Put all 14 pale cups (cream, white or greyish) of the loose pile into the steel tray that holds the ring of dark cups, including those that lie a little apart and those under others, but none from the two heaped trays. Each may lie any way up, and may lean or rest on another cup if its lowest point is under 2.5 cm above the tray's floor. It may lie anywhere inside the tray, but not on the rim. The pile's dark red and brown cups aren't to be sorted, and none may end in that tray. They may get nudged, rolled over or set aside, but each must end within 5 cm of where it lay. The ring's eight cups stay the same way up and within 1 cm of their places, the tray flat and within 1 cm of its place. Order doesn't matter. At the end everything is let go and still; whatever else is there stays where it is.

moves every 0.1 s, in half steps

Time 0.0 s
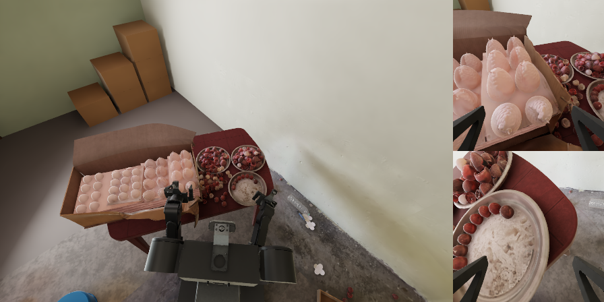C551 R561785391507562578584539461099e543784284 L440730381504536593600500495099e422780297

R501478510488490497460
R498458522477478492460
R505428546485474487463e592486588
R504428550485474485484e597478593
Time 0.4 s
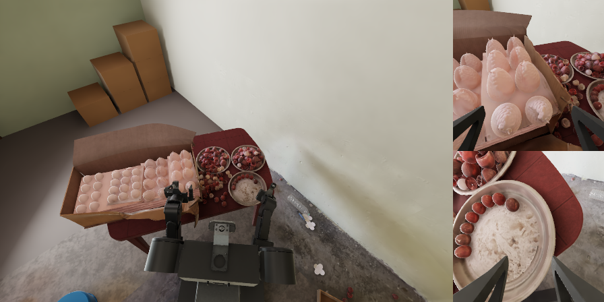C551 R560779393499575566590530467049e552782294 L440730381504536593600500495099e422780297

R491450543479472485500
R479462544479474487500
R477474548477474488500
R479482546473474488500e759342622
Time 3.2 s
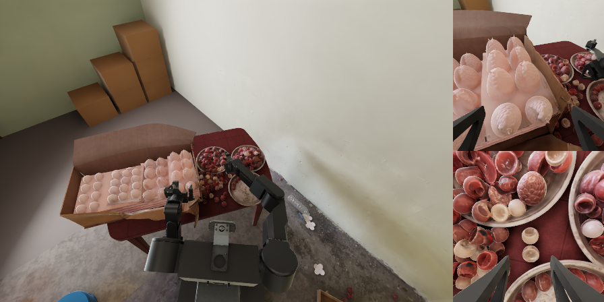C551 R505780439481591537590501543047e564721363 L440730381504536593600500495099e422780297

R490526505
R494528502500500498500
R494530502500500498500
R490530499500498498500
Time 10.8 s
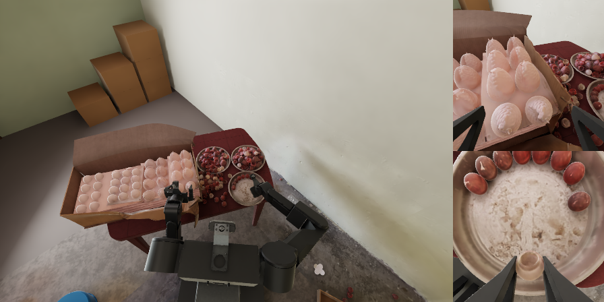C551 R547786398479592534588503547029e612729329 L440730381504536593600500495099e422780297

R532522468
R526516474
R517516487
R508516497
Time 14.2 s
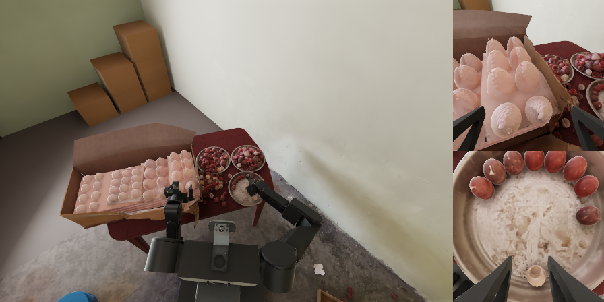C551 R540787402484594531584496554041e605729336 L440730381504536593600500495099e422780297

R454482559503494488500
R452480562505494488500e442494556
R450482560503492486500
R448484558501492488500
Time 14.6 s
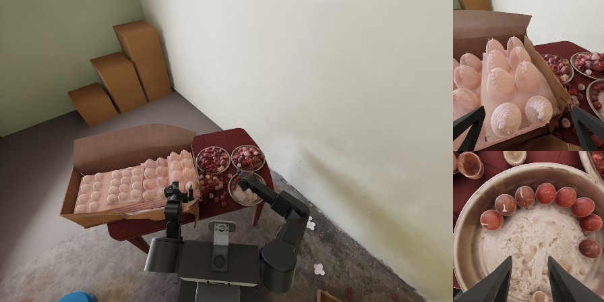C551 R531786410490595531581490558041e595729346 L440730381504536593600500495099e422780297

R452480562503494488500
R456480563503494486500
R456482559503494486500
R452482560503494486500
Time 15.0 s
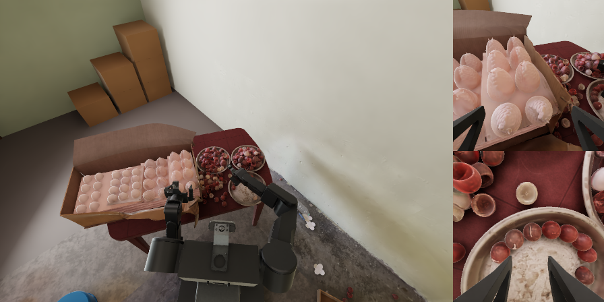C551 R518785421497595530575482564041e579726356 L440730381504536593600500495099e422780297

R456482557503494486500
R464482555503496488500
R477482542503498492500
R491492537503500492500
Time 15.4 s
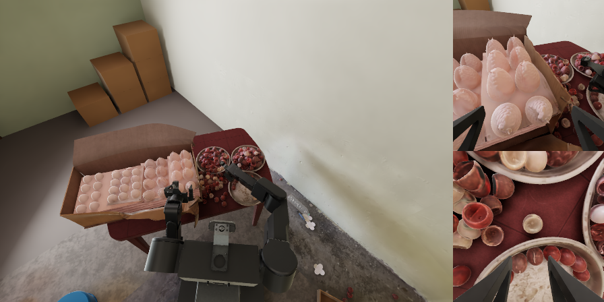C551 R510785428502595530571477567041e566722362 L440730381504536593600500495099e422780297

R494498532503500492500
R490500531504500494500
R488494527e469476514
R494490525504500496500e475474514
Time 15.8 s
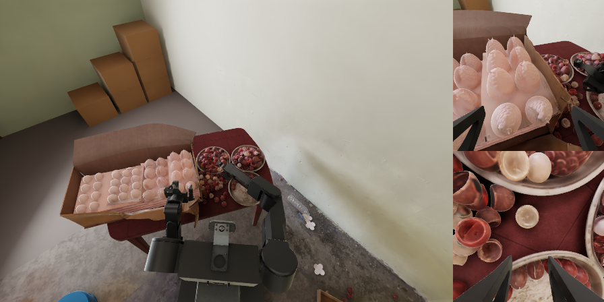C551 R507788431505595530569475567041e560721364 L440730381504536593600500495099e422780297

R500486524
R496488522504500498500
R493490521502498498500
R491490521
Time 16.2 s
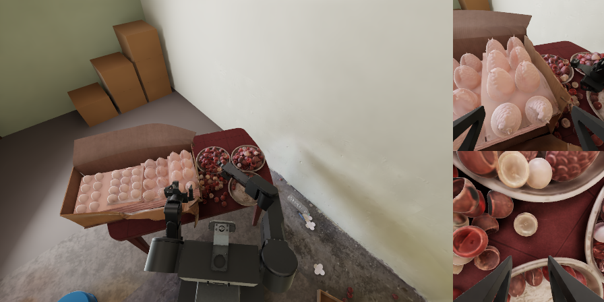C551 R506790433506595530568474568041e556720365 L440730381504536593600500495099e422780297

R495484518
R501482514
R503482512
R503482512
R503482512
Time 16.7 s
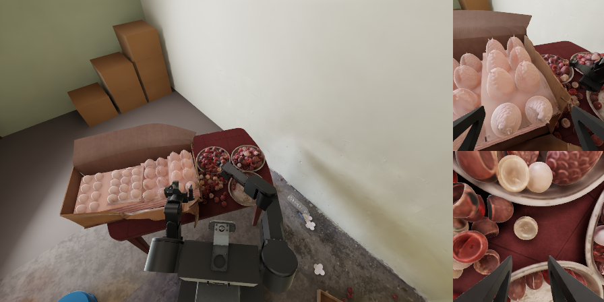C551 R506790434507595530568473568041e555720365 L440730381504536593600500495099e422780297

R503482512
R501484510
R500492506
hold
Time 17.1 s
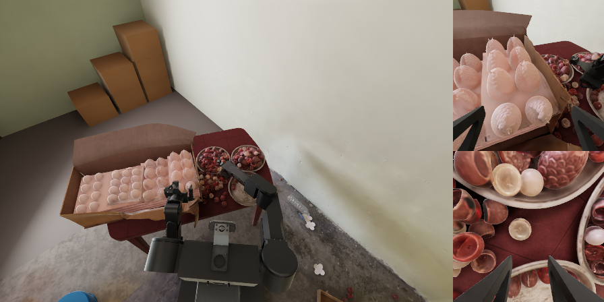C551 R506788435507595532568472568041e555719366 L440730381504536593600500495099e422780297

hold
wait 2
R492502503501504514500
R486504507502508528500
R494510506500512532500
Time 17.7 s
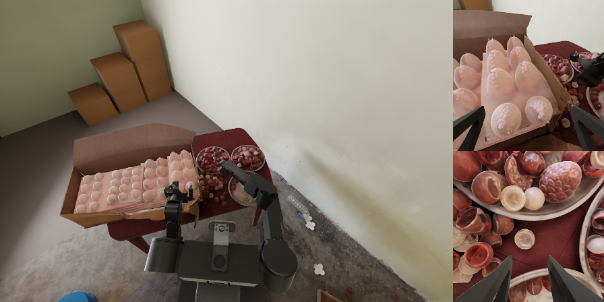C551 R501785437495594534572480566041e555719366 L440730381504536593600500495099e422780297

R502522500496512532500
R518532493495510520500
R526534496495512518500
R516526501496512526500
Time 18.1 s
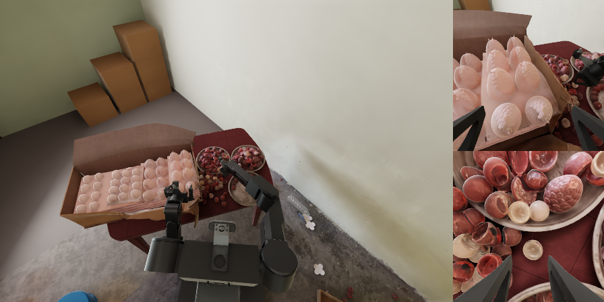C551 R498786438479591535578494563041e558722364 L440730381504536593600500495099e422780297

R518524499495510518500
R528528494496508506500
R526526492496506500500
R521524490
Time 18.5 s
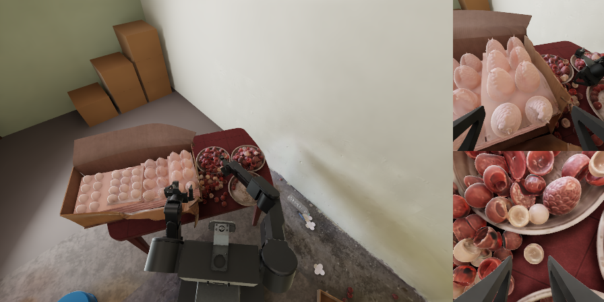C551 R499787439475590535580499561041e559724363 L440730381504536593600500495099e422780297

R518520493
R518520493
R518518495
R514512497
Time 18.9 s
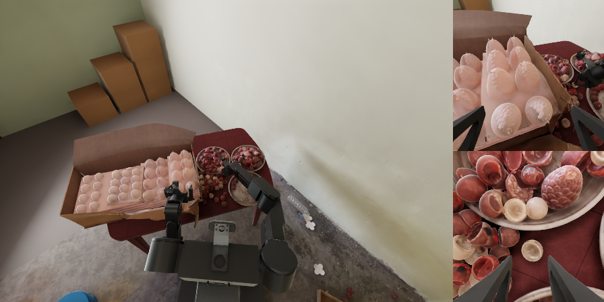C551 R500789438475591534580500560041e560725363 L440730381504536593600500495099e422780297

R506502500
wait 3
R502506498
R502512498
R502516496
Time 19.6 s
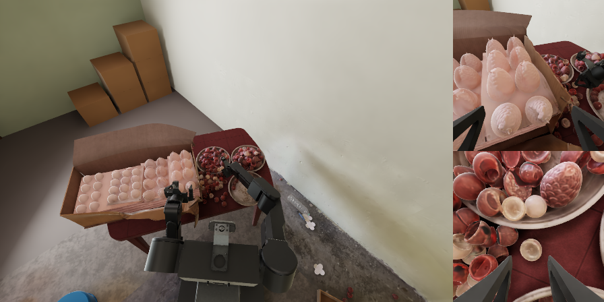C551 R501790438475590534581500559041e560725363 L440730381504536593600500495099e422780297

R502518498
R500518502
R498518504
R492518503
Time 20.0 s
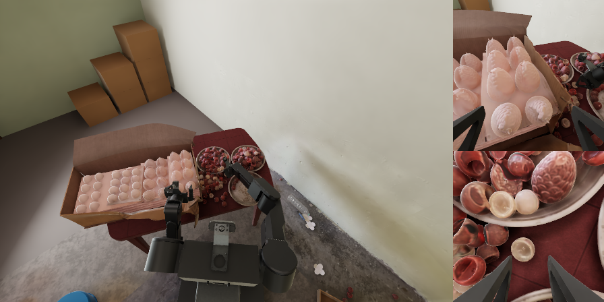C551 R504793439475591535582500558041e560726362 L440730381504536593600500495099e422780297

R484518499
R476512496
R472514494
R474514496
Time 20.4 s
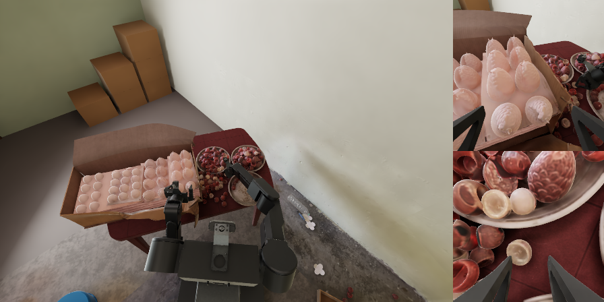C551 R504795440475590535582500557041e558726363 L440730381504536593600500495099e422780297

R476518498
R478520498
R480522497
R486516495
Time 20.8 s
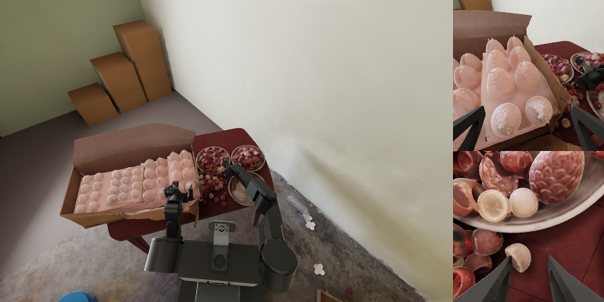C551 R503798440475590535582501558042e556727363 L440730381504536593600500495099e422780297

R484508495
R480504495
R478504496
R480504495
R500500500500500500500
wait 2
R494502498
R494490498500498500506
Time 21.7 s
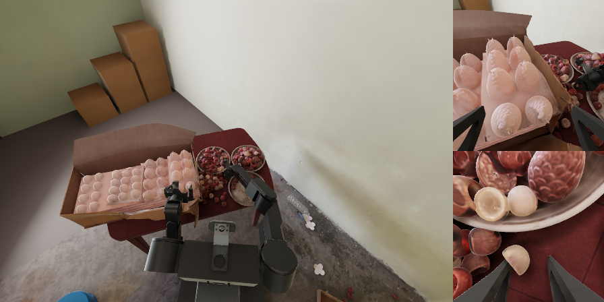C551 R504798440475591534582501557043e556727363 L440730381504536593600500495099e422780297

R496476498500500500506
R496458494502512498500
R493440492504524500500
R479454491504508504500
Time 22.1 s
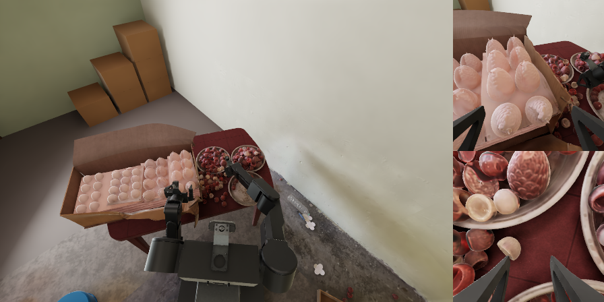C551 R506792440482591537589499546047e560727362 L440730381504536593600500495099e422780297

R471480490502494506500
R488496495
R492498497
R492498497
R492498497
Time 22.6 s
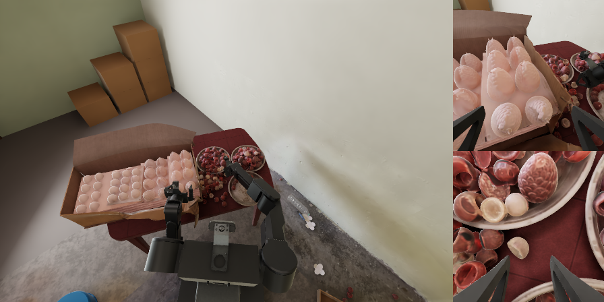C551 R504791440481591538588499547047e560727362 L440730381504536593600500495099e422780297

R492498497
R494498498
R496498500
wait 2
R492500497
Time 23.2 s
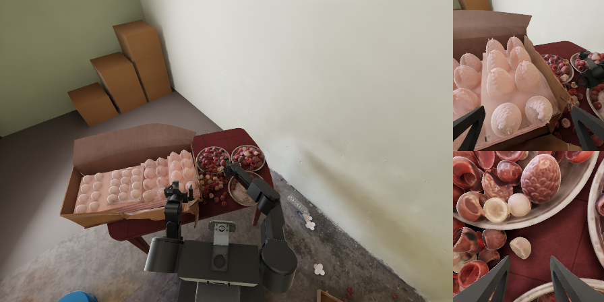C551 R504790439480591538588500547047e560727362 L440730381504536593600500495099e422780297

R488500495
R481502493
R481504493
R477504492
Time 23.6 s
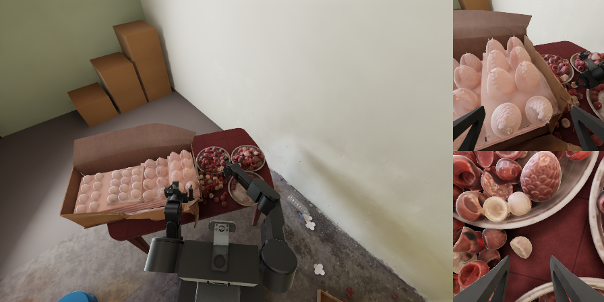C551 R504791439481591538589500546047e560727362 L440730381504536593600500495099e422780297

R475502492
R473504494
R478510498
R484516499
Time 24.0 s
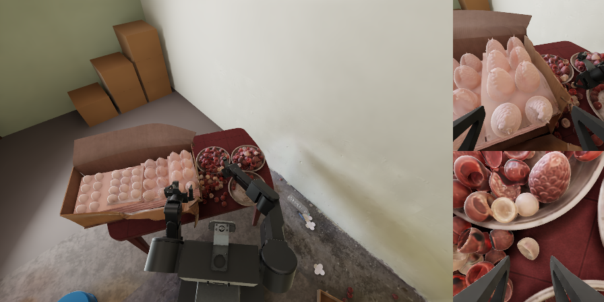C551 R501791438479590537588501547047e559728362 L440730381504536593600500495099e422780297

R488520501
R496522502
R498522504
R496522502
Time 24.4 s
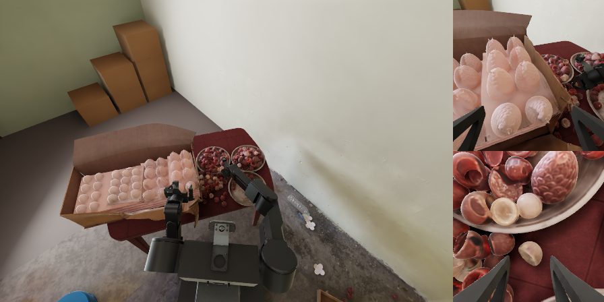C551 R500794439479590537588501547047e557729362 L440730381504536593600500495099e422780297

R494520502
R494516502
R496514502
R496514502
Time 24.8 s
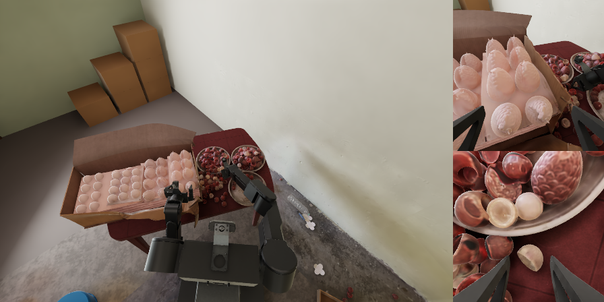C551 R500796439479590537588501547047e555729362 L440730381504536593600500495099e422780297

R496516502
R494516502
R494512500
R494508498
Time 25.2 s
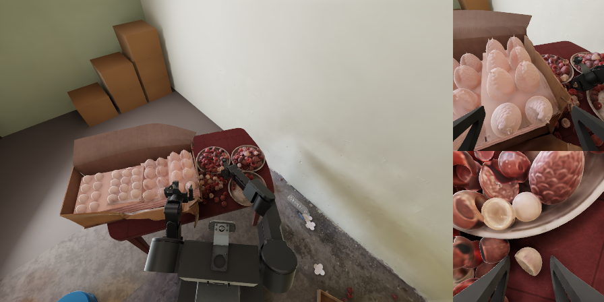C551 R500797440479590537588501547047e554729362 L440730381504536593600500495099e422780297

R494506498
R494506498
R494506498
R494504500
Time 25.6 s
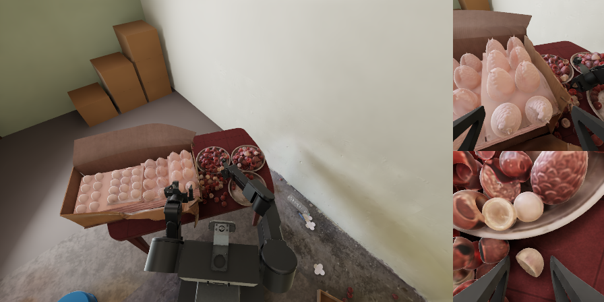C551 R500798440479591537588501547047e553729362 L440730381504536593600500495099e422780297

hold
hold
hold
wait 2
R500500500500500500495
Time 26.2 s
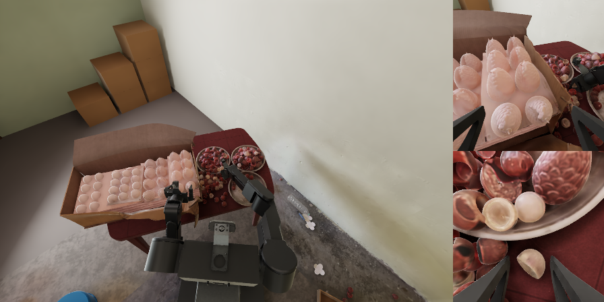C551 R499798440480591537588500547047e553729362 L440730381504536593600500495099e422780297

R500498500500500500495
R500498500500500500492
R500498500500500500492
R500498500500500500492
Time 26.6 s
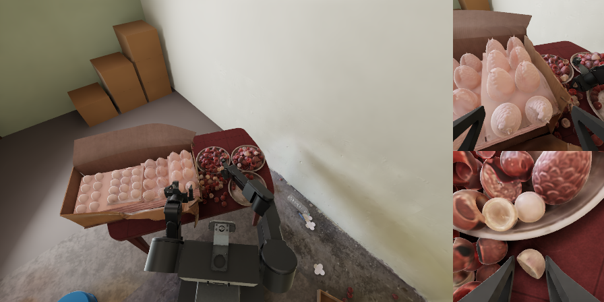C551 R500798440480591537588500547034e553729362 L440730381504536593600500495099e422780297

R500500500500500500492
R500498500502498500492
R500498500500500500492
R502500500500500500495
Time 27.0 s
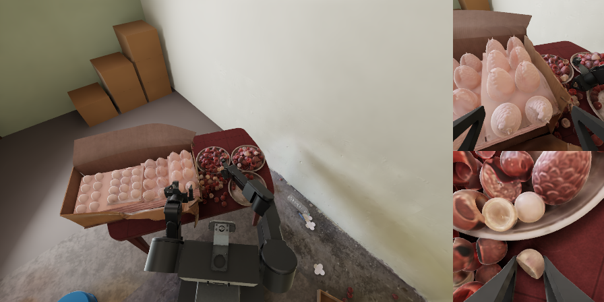C551 R500798440480591537588500548030e553729362 L440730381504536593600500495099e422780297

R502500500500500500495
R502486506500500500506
R503472512
R509434513
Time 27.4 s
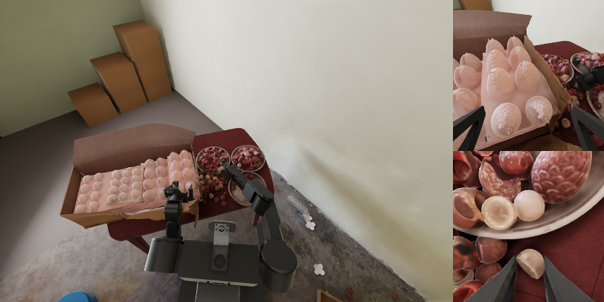C551 R500798439481591536588500548030e553729362 L440730381504536593600500495099e422780297

R515396513
R507406520508498503500
R510442523508500503500
R505480508
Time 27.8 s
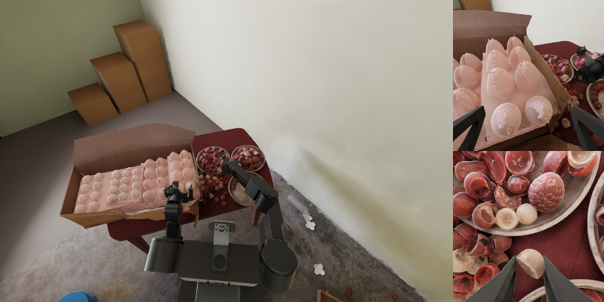C551 R500786441481591537588499548030e557724364 L440730381504536593600500495099e422780297

R504488504
R504488504
R506490504
R506492504
